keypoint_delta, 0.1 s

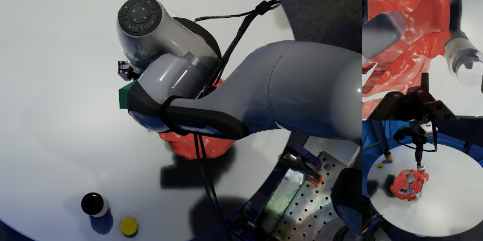R -56 1044 361, 2 100 5, -100 2 -1, 61. Camera 1184, 0 97 25, 100 0 0

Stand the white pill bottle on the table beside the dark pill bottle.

R480513510494502488503500490
